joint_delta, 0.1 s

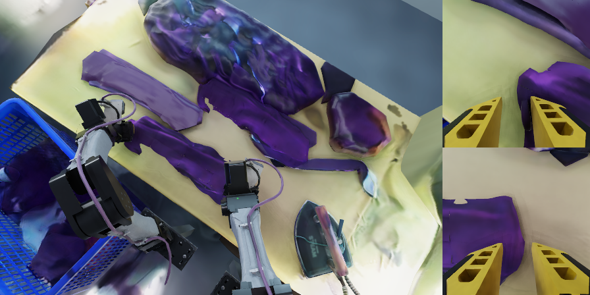R joints 43 98 54 -28 10 29, 274 50 31, 34 6 -94, 20 -98 0, 34. L joints 63 103 55 -18 8 24, 193 494 28, 32 30 -90, 62 -78 -4, 33. Camera 150 46 888, 21 15 -96, 59 -81 0

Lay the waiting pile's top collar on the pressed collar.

R499499500502499492501 L501499504494502500501
